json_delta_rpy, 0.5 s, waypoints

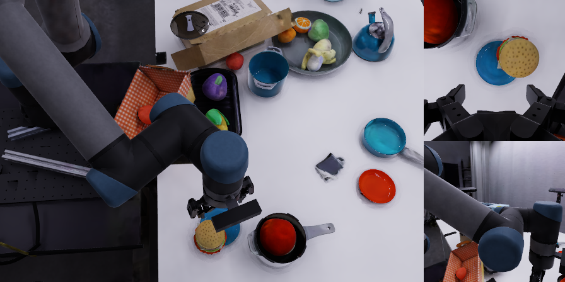R 478 -373 108, -2 1 -100, -94 -33 1, 85. Camera 450 -618 926, 2 45 -89, 100 -6 -1

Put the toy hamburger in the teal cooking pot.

{"arm": {"position": {"x": -24.0, "y": -49.9, "z": -7.0}, "rotation": {"roll": -0.3, "pitch": -0.8, "yaw": 0.5}}}
